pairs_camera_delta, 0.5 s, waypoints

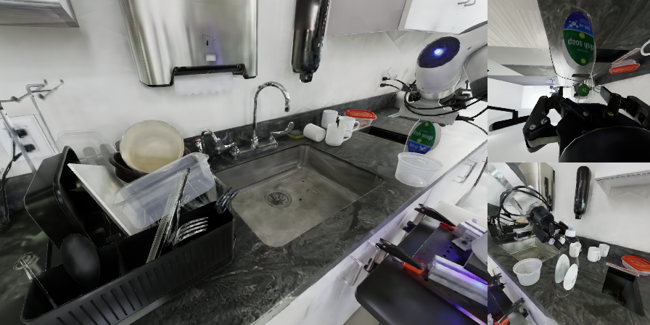R 683 -198 693, 69 16 70, -61 -39 69, 84. Camera 393, -2 -87 -49

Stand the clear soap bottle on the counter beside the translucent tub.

position x=-36 y=-26 z=-55 rotation rx=-0.6 ry=+0.5 rz=-0.1 grip=-1
